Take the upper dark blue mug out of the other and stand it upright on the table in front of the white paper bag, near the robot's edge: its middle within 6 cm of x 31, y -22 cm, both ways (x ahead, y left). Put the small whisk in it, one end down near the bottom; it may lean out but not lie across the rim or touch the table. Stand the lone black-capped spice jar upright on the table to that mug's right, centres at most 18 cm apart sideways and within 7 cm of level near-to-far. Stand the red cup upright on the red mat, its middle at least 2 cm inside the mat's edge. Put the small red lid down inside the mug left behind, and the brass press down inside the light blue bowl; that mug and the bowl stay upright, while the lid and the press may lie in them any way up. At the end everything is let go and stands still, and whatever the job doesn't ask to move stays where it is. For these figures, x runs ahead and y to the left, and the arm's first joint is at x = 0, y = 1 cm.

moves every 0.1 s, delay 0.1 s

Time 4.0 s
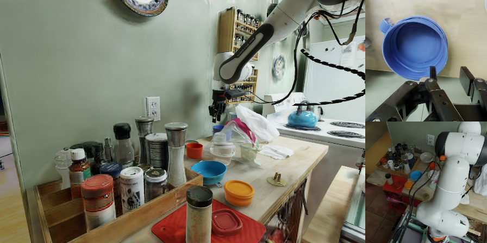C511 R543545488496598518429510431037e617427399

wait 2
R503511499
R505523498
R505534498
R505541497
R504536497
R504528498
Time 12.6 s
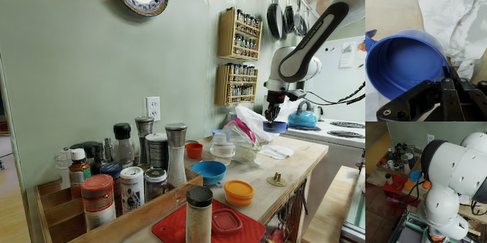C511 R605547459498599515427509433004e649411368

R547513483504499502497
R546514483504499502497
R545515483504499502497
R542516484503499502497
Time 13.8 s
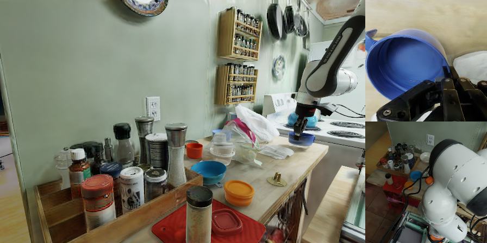C511 R633560452497599516426509433003e653411369

R503513495
R502511495
R501510496
R500510496
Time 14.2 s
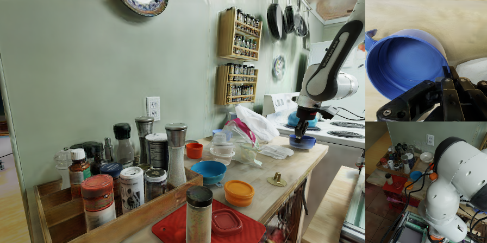C511 R634563452497599516426509433003e652411373

R499509496
R497506496
R496504496
R495502496
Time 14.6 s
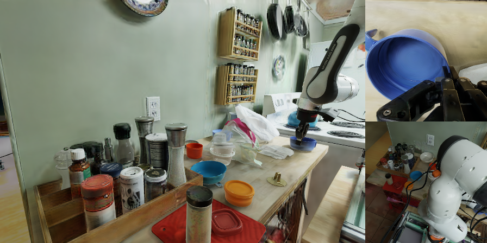C511 R636565452498599517426510433003e650412376

R496501496
R496501496502500501525
R496501496502500501525
R496501495501500501523
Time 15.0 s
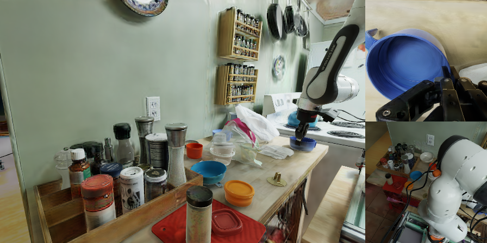C511 R635566452497598517427510433010e650412377

R497501495501500501514
R498500497
R498499499
hold
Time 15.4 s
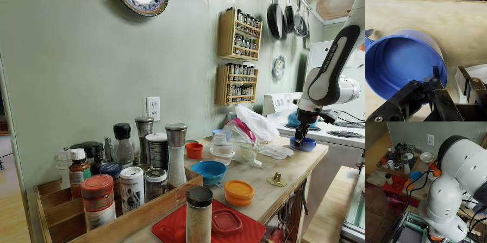C511 R635566451497598518427510432029e650412377

hold
hold
hold
hold
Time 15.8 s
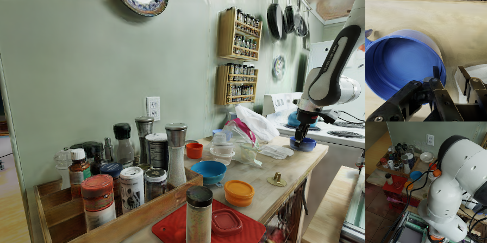C511 R635566451497598518427510433029e650412377

hold
hold
hold
hold
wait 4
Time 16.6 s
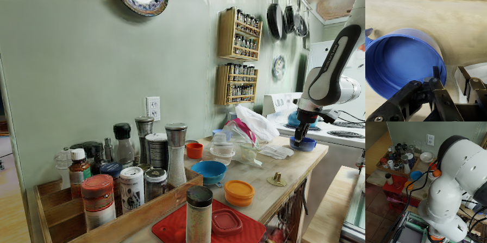C511 R634566451496598519427510433029e650412376

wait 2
R501490499
R501479499
R500466499499499500500
R500454500
R491457506498494499500
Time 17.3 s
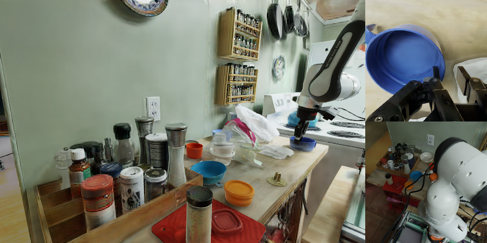C511 R634561452496598518427510432029e653411371

R480463511498488498500
R470476516497483497492
R463487520495481497492
R460496522494481497494
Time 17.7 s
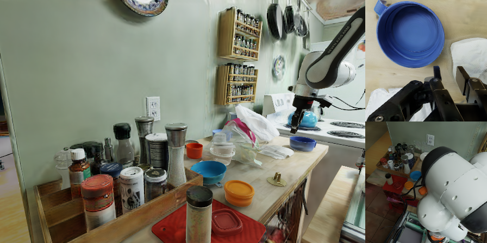C511 R628550455496598518434510426024e658411361

R460502525493480496500
R461509527493480496500
R462513528493480495500
R462519528493481495500
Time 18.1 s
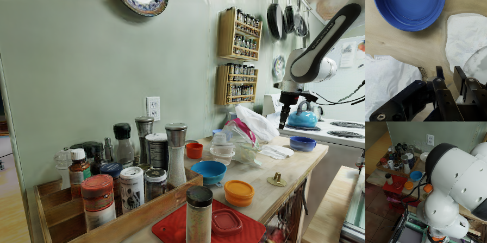C511 R617547460494599514446509416021e656411366

R462522528493481495500
R462526527493480495500
R461528527493480495500
R461530526493480496500
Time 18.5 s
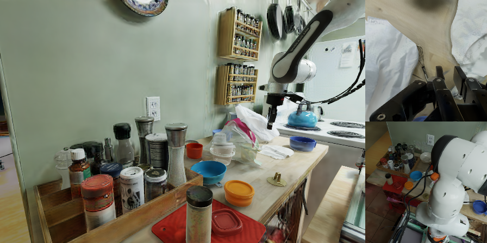C511 R605550467496600509465507407021e645412378

R459532525493480496500
R470527519494485497500
R472527517495487497500
R474525515495488498500
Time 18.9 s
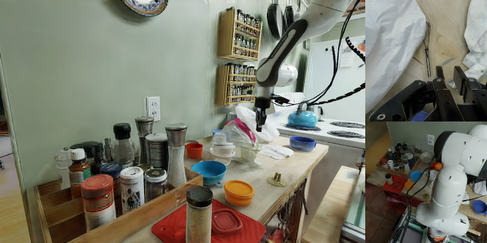C511 R595555474498600505480505402021e634416387

R474524513495488498500
R479520509495491499500
R481520508495494500500
R483519506496496500500
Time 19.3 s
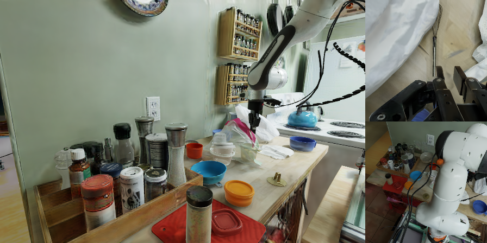C511 R590558477500600504489504401021e628419392

R484519505496498501500
R486518504496498501500
R486518503496498501500
R487517503497498501500
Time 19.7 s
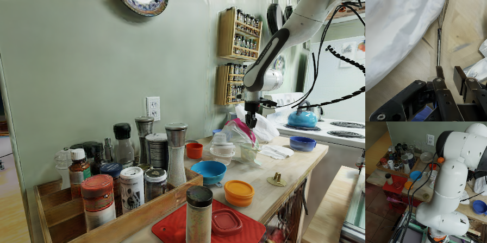C511 R587560479500600503490503401021e625421394

R487517503497498501500
R488517502497498501500
R490516501496499501500
R492515500496499501500
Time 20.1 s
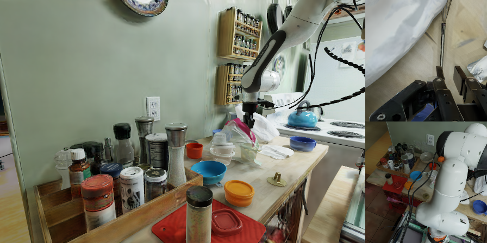C511 R584561481501600503491503400021e623422396

R493514498496499501500
R494513497497498501500
R495513497497498501500
R496511498497499501500
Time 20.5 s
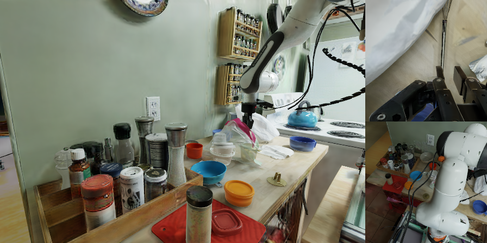C511 R583562481500600502491502400021e622423397

R498508500
R500504501
hold
hold
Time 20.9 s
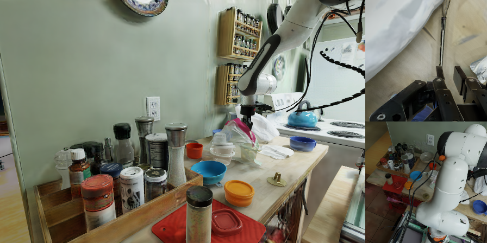C511 R582565481500600500492500400021e621425399

R500498499
R500498499
R500498498
R501498498
R501498498
R501498498
R501498498
R501498498
R501498498
R501498498
R501498498
R501499498
hold
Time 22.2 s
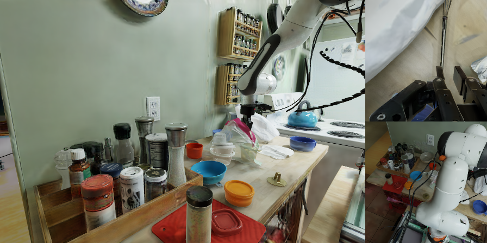C511 R582565481500600500492500400021e621425399

hold
hold
hold
hold
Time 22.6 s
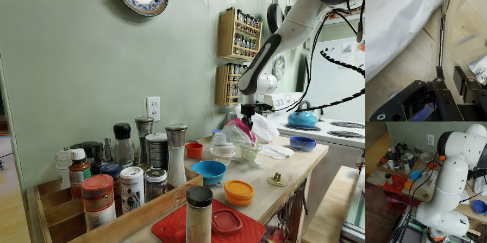C511 R582565481500600499492499400021e621424398

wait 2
R500503502
R500506503
R500509504
R501511505
R500514507
R500515508
R499517508
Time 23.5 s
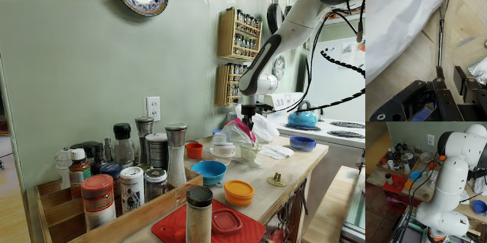C511 R583566480500600499491499400021e621424399

R497518508
R496518509
R496519509
R496517510
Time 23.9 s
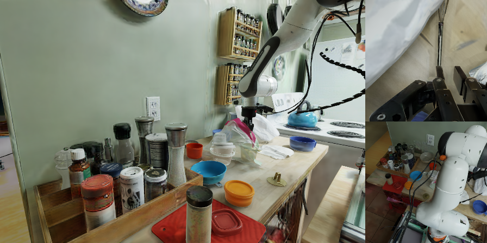C511 R584568480500600498490498400021e620425400

R496517510
R496518510
R496517510
R496517510
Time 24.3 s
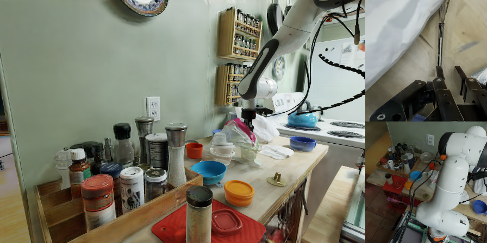C511 R584570479500600498490498400021e619426401

R496516510
R496516511
R495515511
R495516511
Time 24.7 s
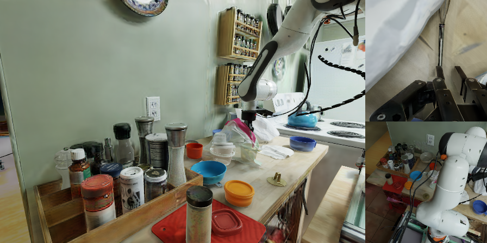C511 R584572479500600498490498400021e619427402

R500500500500500500500
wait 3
R500500500500500500480
R500500500500500500480
R500500500500500500483
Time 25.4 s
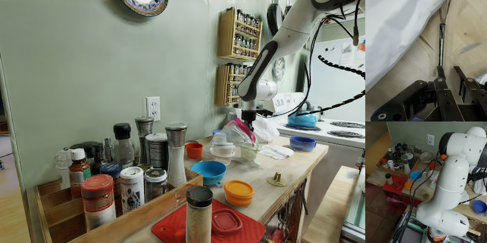C511 R584572480500600498490498400013e619427402

R500501500500500500492
hold
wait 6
R499500500500506500500
R497499500500512500500
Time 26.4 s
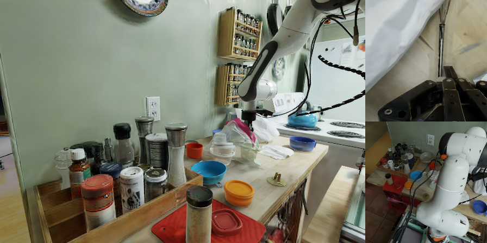C511 R584572479500600498490498401000e619427402

R496499500500517500500
R495498500500520500500
R495496500500515499500
R495493500500510499500
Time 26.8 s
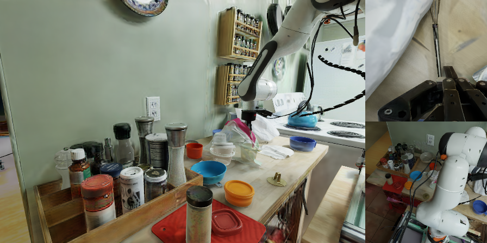C511 R583572479499600498478498402000e619427402

R496485501500506499500
R497477501500504499500
R498460501
R499446501
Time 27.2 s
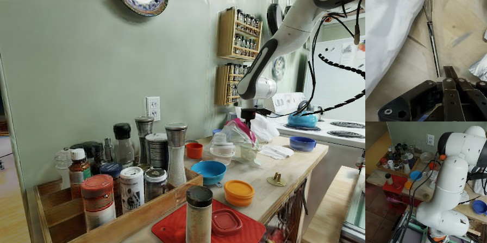C511 R582569479499600498471498404000e620426400

R500455501
R501469501
R502485500
R503497500
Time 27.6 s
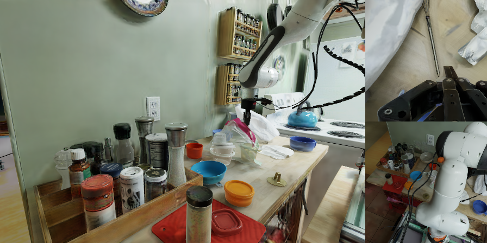C511 R581557479497600498470497405000e624421395

R503502499500500497500
R502502500
R501502501
R501501502
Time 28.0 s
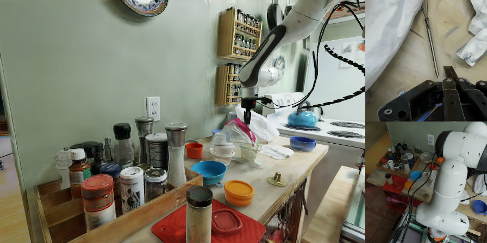C511 R582556479499600498470498405000e624421394

R501501502
R500501502
R499501502
R499501501
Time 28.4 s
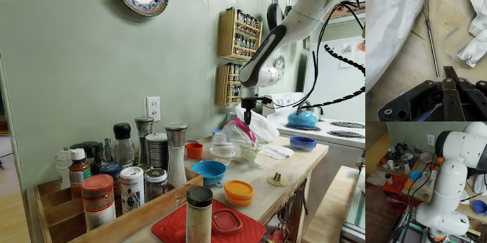C511 R582557479499600498470498405000e624421394

R499501502
R499500502
R498500502
R498499502
R498499502
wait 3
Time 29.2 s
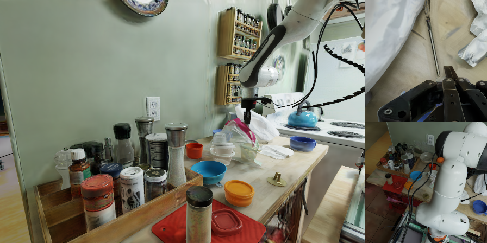C511 R582557479499600498470498405000e624421394

hold
hold
R500503501500498500528
R500506502500496500528
R500508503501494500525
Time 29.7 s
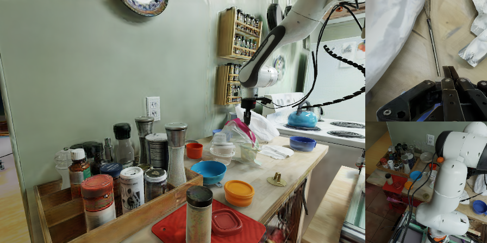C511 R582557480500600498470498405008e624421395

R500510505501492500516
R499510506501492500507
R499510508502491501500
R499509508502492501500
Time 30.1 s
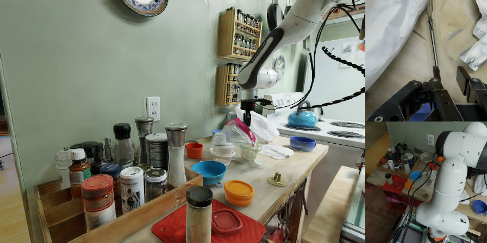C511 R582559479501600497475498403028e623422396

R500509509502492501500
R500510509502492502500
R500511510503492502500
R500511509503491502500
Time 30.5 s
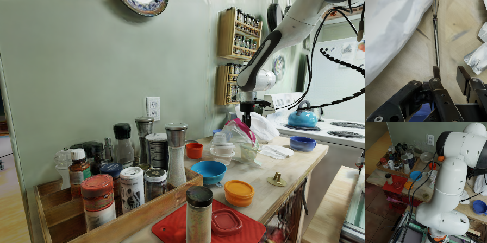C511 R582562480502600497481498402028e621424397

R500511509503491502500
R499511509502491502500
R499509508502493502500
R500509508502495502500
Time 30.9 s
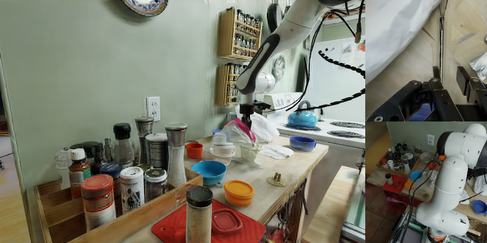C511 R582564481502600498488498401028e620425399

R500510507502497502500
R500511506502497502500
R499511506502498503500
R499512505502498503500
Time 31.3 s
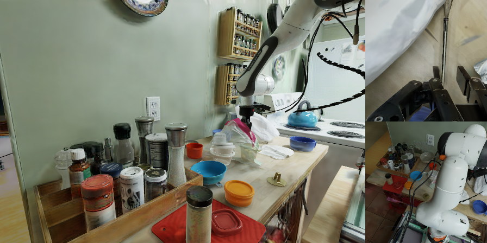C511 R582567482503600498491499400028e619426400

R499509505502499503500
R499509505502499503500
R498510505502499503500
R498510505502499503500
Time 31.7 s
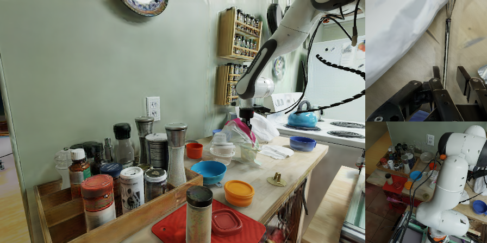C511 R583569482503600499491499400028e618427401

R498510505501499503500
R498511505501499503500
R498511505501499504500
R498509505502499504500
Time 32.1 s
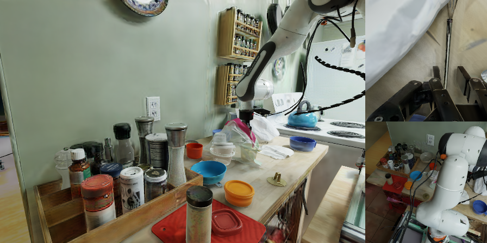C511 R583572482503600499491499400028e617428402

R498508505502499504500
R498507504502499503500
R498508504501499503500
R500500500500500500500
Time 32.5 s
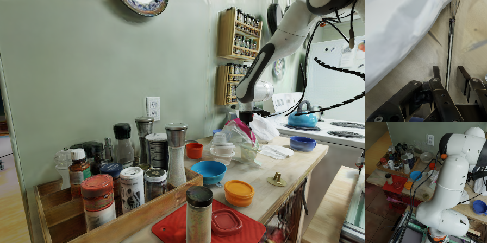C511 R583573482503600499492499400028e617429403

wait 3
R500500500500500500472
R500500500500500500472
R501500499500500500475
R501501499500500500485
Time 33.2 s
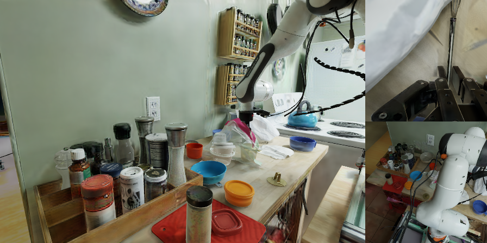C511 R582573482503600499492499400011e617429403

R501501499500500500494
R501501499500500500495
R501500499500500500495
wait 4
R500500499500506500495
R498499499500512500495
R497499499500518500495
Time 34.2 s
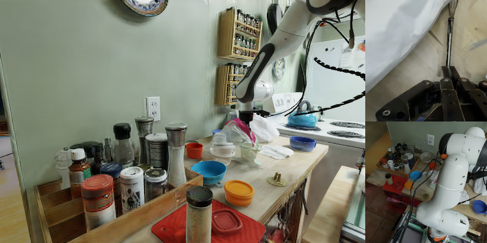C511 R582573482503600499490499401006e616429403

R496499499500520500495
R495496499500515501495
R495494500499510501495
R495485500499506501495
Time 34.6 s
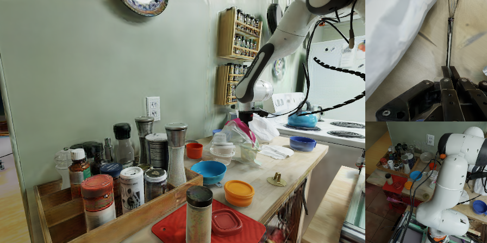C511 R582573482504600499475500403006e616429403

R496477501499504501495
R495458501500503501495
R495442500
R496448499
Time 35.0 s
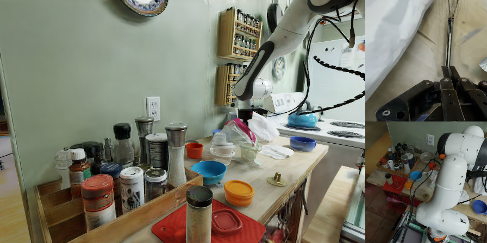C511 R581569482504600498472499404006e617428401

R498461498
R501478497
R502490497
R503495497
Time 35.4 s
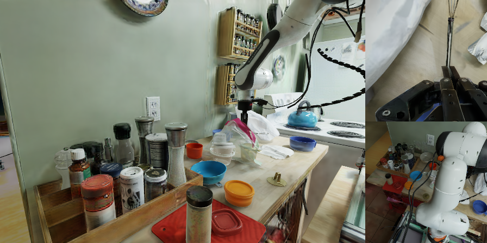C511 R580559483503600498472499404006e620424397

R502495497
R501495497
R501495498
R500496498
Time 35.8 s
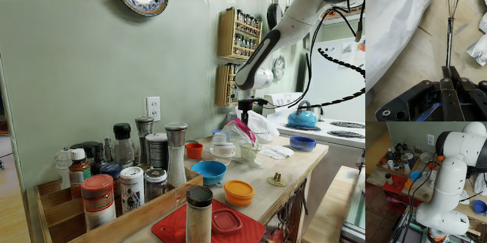C511 R581559482503600499471500404006e621424397

R500498499
hold
hold
hold
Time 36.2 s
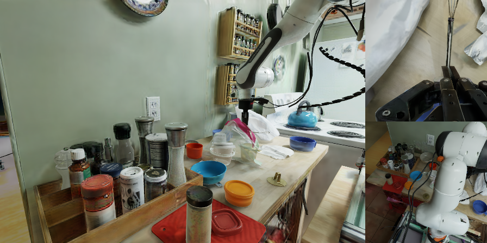C511 R581558482503600499471499404006e622423396

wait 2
R511494496501499506495
R522488491502497511495
R533481487504496517495
R539476484505495521495
R541473482506495522495
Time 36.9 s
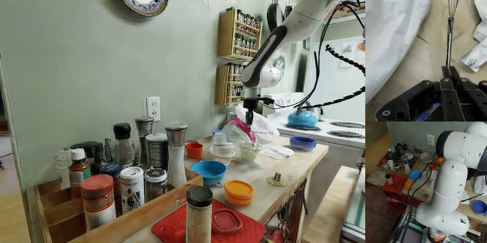C511 R586556480496600499472498404006e627420393

R540472480507494522495
R539473481508494522495
R539475482509494522495
R542478483509495521495
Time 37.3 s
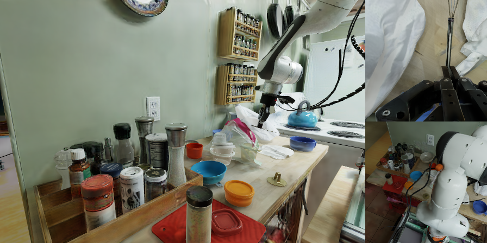C511 R598550474475597501477495403006e639414384

R544481484509495521495
R544487484509495520495
R543491483508495521495
R542498484507496516495
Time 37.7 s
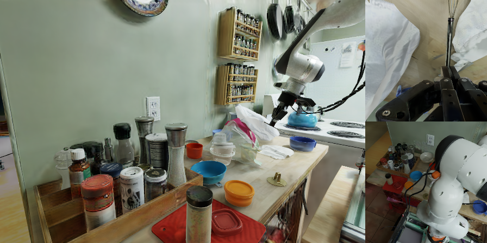C511 R610546469459591504481496402006e648412377

R540503486506497511495
R528502492506498507495
R519508498505499504495
R513511503505500503495
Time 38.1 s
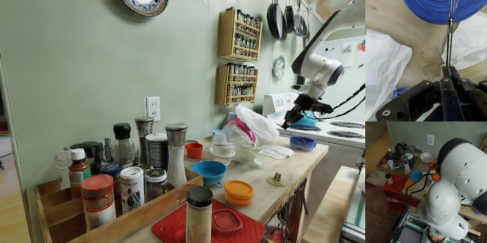C511 R622548462448585505485496401006e654412374

R512514505504500502495
R512514507503500501495
R513515508503500500495
R512514509503500500495
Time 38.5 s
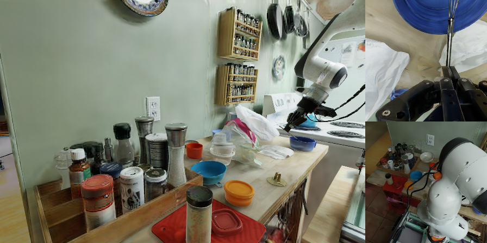C511 R624551461446584506485497401006e654412375

R511513510503500500495
R511513511503500500495
R511512512503500500495
R511511512503500500495
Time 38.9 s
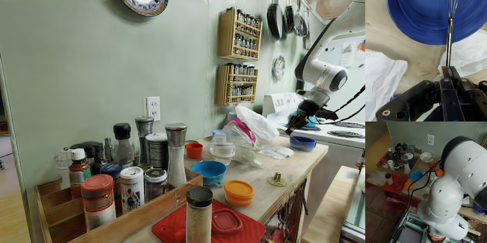C511 R625555460446584505485497401006e652412378

R510509513503500500495
R509507514503500500495
R510506514504500500495
R510506514504500499495
